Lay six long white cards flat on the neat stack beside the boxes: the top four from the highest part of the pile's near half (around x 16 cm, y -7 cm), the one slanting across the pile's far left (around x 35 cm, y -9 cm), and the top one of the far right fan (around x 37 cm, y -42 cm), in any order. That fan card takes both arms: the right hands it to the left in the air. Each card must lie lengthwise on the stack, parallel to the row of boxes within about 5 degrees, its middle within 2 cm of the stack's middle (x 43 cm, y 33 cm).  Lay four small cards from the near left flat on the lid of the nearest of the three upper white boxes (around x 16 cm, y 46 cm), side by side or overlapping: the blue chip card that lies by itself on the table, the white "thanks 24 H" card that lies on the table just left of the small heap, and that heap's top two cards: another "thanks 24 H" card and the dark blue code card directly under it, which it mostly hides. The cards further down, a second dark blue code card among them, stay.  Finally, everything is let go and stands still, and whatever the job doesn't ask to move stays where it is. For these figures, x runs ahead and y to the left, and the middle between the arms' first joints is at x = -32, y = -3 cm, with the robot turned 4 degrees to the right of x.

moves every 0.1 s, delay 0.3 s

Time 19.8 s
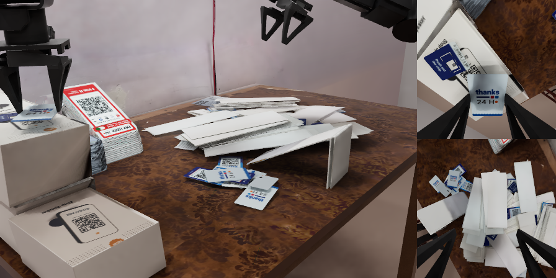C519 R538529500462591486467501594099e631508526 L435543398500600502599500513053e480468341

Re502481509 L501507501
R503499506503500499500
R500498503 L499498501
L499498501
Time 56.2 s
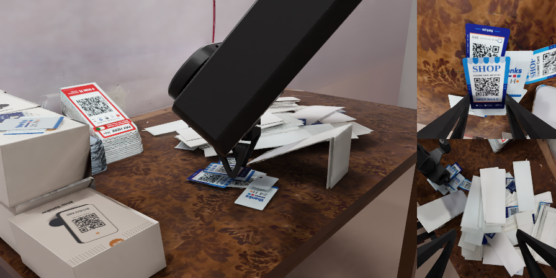C519 R538529501461591486467500594099e629473537 L513584438500600497537503593053e498526376

L506491508504503500490
L507491507504503499490
L505493506503502499490
L502496504
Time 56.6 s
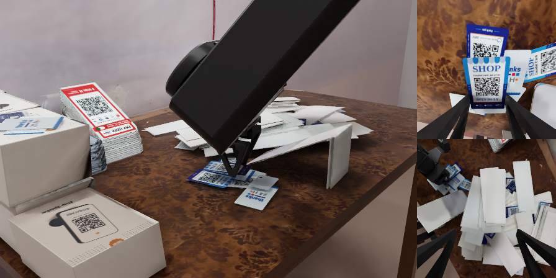C519 R538529501461591486467500594099e629473537 L514584438500600497538502592053e497526376

L501498503
L501498502
L500498502
hold
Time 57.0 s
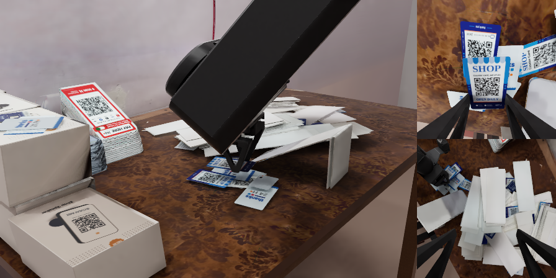C519 R538529501461591486467500594099e629473537 L515583439501600499540501592053e497526376

hold
hold
hold
hold
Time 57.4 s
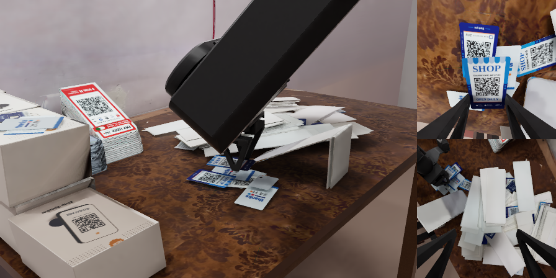C519 R538529501461591486467500594099e629473537 L515582439501600499540500592053e496525376

L498491499500505501490
L497481498500510501490
L490465496501516502490
L487458492501518502490
L474458484501515502490e466447482
L465462477500512501490e471446469
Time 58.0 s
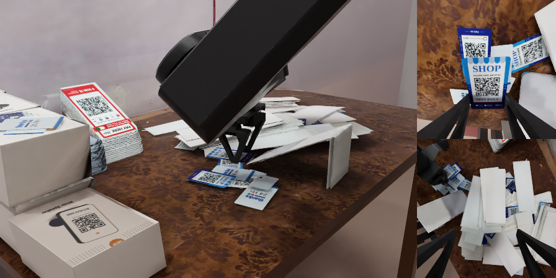C519 R538529501461591486467500594099e629473537 L513573440500600501553499585053e490516375

L448466471500507504490
L446472468499503501490
L446474468500502500490
L441474468500500502490e496453455
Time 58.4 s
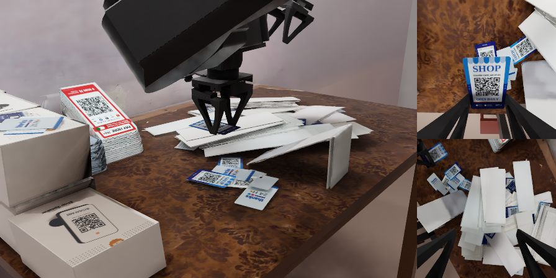C519 R538529501461591486467500594099e629473537 L501559433499600502566500575053e482500366

L437476467499499502490e499452459
L434476465498500503490
L437483461498499501490
L435484462498499502490
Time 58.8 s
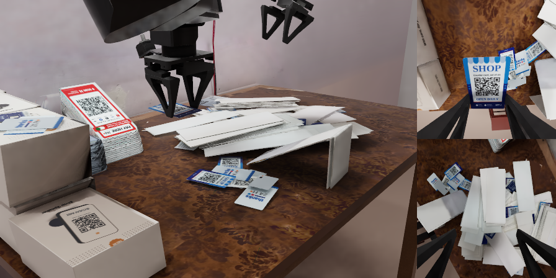C519 R538529501461591486467500594099e629473537 L482548423499600504573498569053e480485349

L433488460498500502490
L434491459499501501490
L437494459499500501490
L441495460499499501490
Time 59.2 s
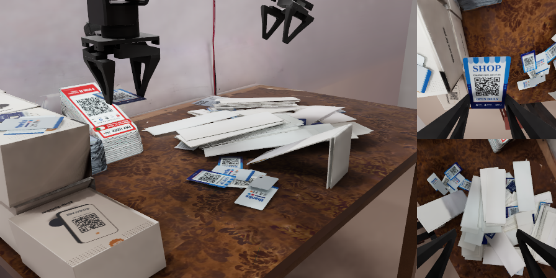C519 R538529501461591486467500594099e629473537 L459541409499600503580499560053e483472337

L455499470499498500490
L466503476500497500490
L480510484
L488515489499497500490
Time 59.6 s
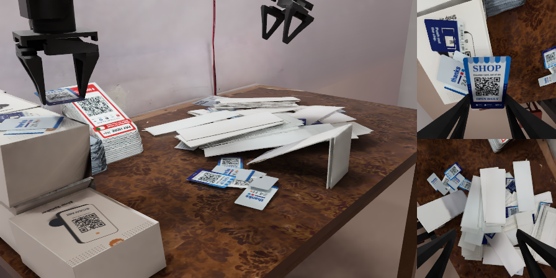C519 R538529501461591486467500594099e629473537 L441539398498600503583500556053e484469333

L495518492498498499490
L498520495e496501507
L500518494498499498490e497500506
L499509494498498498490
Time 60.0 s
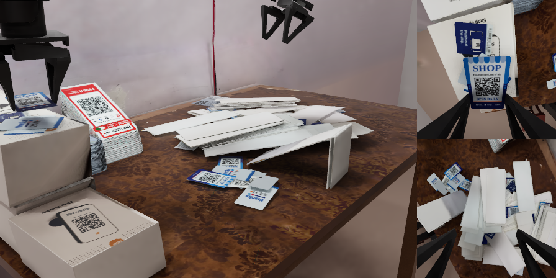C519 R538529501461591486467500594099e629473537 L437541396496600505582500557053e484469334

L496501497
L497502498
L497502497
L498502498
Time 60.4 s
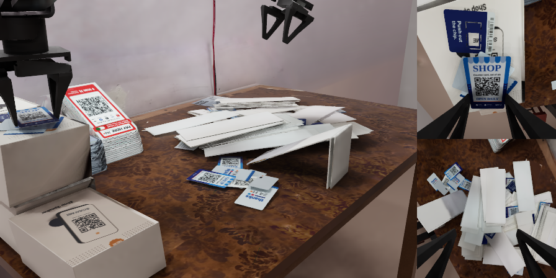C519 R538529501461591486467500594099e629473537 L438545395498600502582500557053e483469335

L498502498
hold
hold
hold
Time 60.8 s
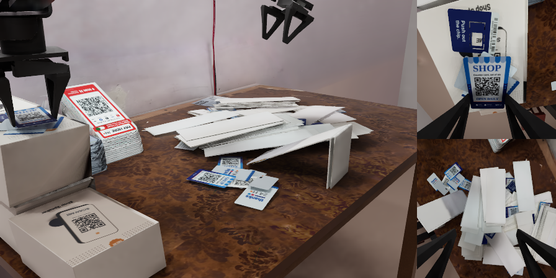C519 R538529501461591486467500594099e629473537 L437545394498600502581500558053e483469335

hold
L500500500500500500516
L500500500500500500516
L500500500500500500513
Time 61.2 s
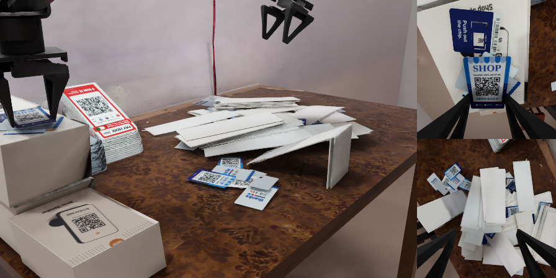C519 R538529501461591486467500594099e629473537 L437546394498600502581500558053e483469335

hold
hold
hold
hold
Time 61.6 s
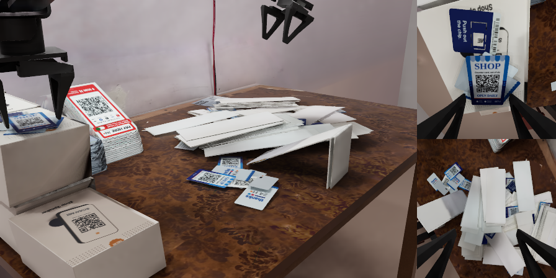C519 R538529501461591486467500594099e629473537 L437546394498600502581500558067e483469335

L501488500
L501476501
L508475518505509506532
L517479533509516511532
L528489544510523513520
L532495550511525513500
